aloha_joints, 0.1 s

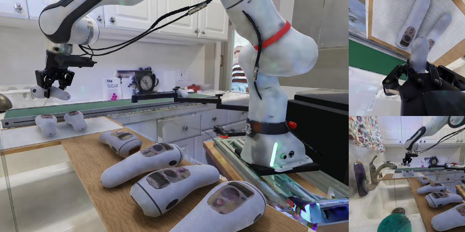R joints 8 36 -34 -90 21 139 4, 729 -274 140, 28 -20 -94, 57 82 0, 53. Camera 400 591 237, -16 -96 -22, -99 17 0
[0.147, 0.633, -0.599, -1.562, 0.361, 2.424, 0.076, 0.60]

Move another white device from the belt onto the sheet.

[0.246, 0.694, -0.662, -1.494, 0.313, 2.360, 0.330, 0.15]
